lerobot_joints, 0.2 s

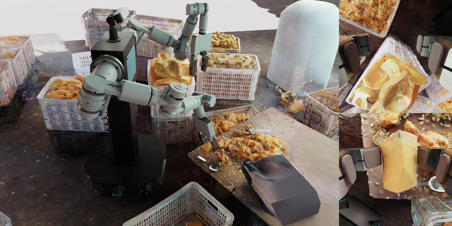R joints -22 106 -3 -37 66 59 18, 567 47 363, 26 16 -95, 62 -78 4, 51. L joints -150 -79 116 -106 -63 149 -19, 456 417 723, -4 2 -100, -71 -71 2, 102. Camera 456 -1499 1675, -9 82 -56, 99 10 0
{"right_j1.pos": -22.2, "right_j2.pos": 106.4, "right_j3.pos": -2.8, "right_j4.pos": -36.9, "right_j5.pos": 66.0, "right_j6.pos": 59.0, "right_j7.pos": 18.2, "right_grip.pos": 51, "left_j1.pos": -149.8, "left_j2.pos": -78.5, "left_j3.pos": 116.0, "left_j4.pos": -105.8, "left_j5.pos": -63.5, "left_j6.pos": 149.3, "left_j7.pos": -19.2, "left_grip.pos": 100}

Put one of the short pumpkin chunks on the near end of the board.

{"right_j1.pos": -24.4, "right_j2.pos": 106.0, "right_j3.pos": 0.6, "right_j4.pos": -36.5, "right_j5.pos": 62.1, "right_j6.pos": 59.2, "right_j7.pos": 16.9, "right_grip.pos": 30, "left_j1.pos": -149.8, "left_j2.pos": -78.5, "left_j3.pos": 116.0, "left_j4.pos": -105.8, "left_j5.pos": -63.5, "left_j6.pos": 149.3, "left_j7.pos": -19.2, "left_grip.pos": 100}
